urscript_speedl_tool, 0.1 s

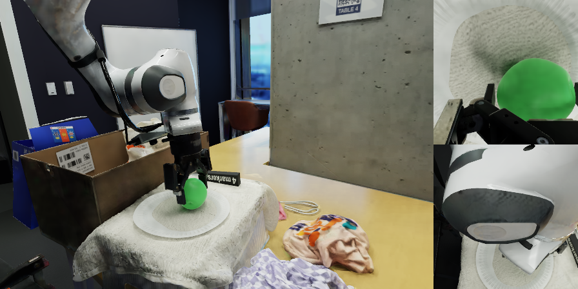R -70 301 592, 8 100 -6, 52 1 85, 88. Camera 481, -1 27 96, 100 4 0

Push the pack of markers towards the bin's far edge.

speedl(in_tool([-0.003, 0.001, -0.082, 0.00, 0.00, 0.00]), a=5)
rq_move(1)
